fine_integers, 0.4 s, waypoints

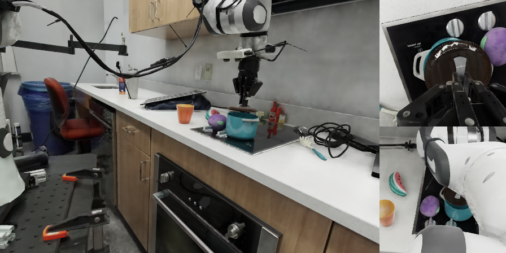R 696 146 125, 0 1 -100, -9 100 1, 12. Camera 233 -479 222, 37 89 -26, 93 -36 7
69599,14593,12463,1372,-31356,-228,1207

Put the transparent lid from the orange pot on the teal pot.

69814,14514,11297,1357,-31124,-516,0
